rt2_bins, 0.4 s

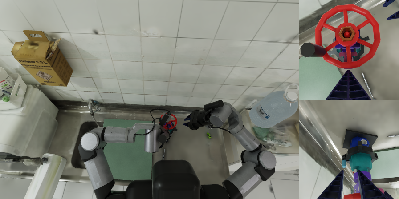R 422 -168 200, 18 39 -90, -94 34 -4, 28. L 368 -24 212, 42 -27 -87, -56 -83 -1, 0. Camera 58 50 1170, 48 0 -88, -2 -100 -1

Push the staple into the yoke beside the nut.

0 128 128 128 128 128 128 185 132 125 128 128 128 128 255
